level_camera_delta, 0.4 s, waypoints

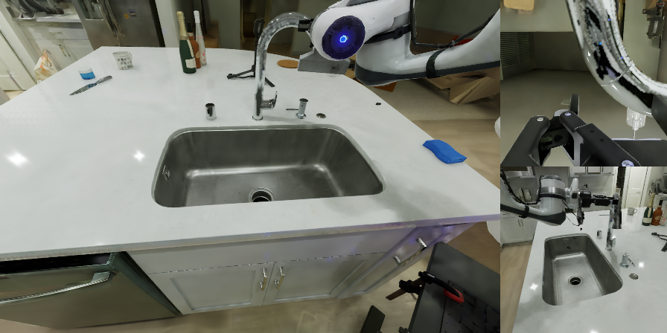R 221 102 766, 14 7 99, -99 0 14, 73. Camera 1277, 2 69 73, 100 -3 0

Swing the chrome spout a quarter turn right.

R503502539501502499499
